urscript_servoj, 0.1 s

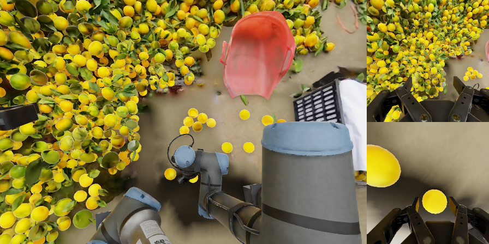R joints -15 -127 -136 -22 107 45, 137 -16 32, -35 -16 -92, 45 -89 -1, 67. L joints -46 -55 -110 -84 70 41, 380 378 606, 49 -2 -87, -2 -100 0, 88. Camera 239 94 958, 20 -11 -97, -16 -98 8
servoj([-0.2668, -2.2125, -2.3818, -0.3807, 1.8716, 0.7862]) # right
rq_move(60) # right
servoj([-0.7974, -0.9538, -1.9162, -1.4747, 1.2143, 0.7160]) # left
rq_move(0) # left

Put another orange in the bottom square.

servoj([-0.2584, -2.2213, -2.3822, -0.3756, 1.8680, 0.7950]) # right
rq_move(176) # right
